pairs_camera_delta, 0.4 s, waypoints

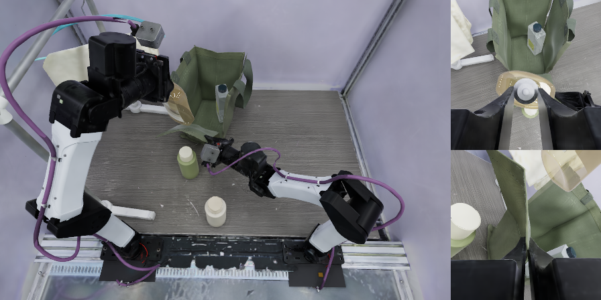R -63 -37 820, -84 -47 27, 39 -86 -32, 3. L -151 -168 622, 30 -52 80, 94 28 -16, 30. Camera 909, 0 -52 -86

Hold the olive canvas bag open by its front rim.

R: position x=+0 y=+0 z=+0 rotation rx=-0.1 ry=+0.1 rz=-0.1 grip=-3 | L: position x=+41 y=-76 z=+138 rotation rx=-1.5 ry=-0.6 rz=-0.1 grip=-11
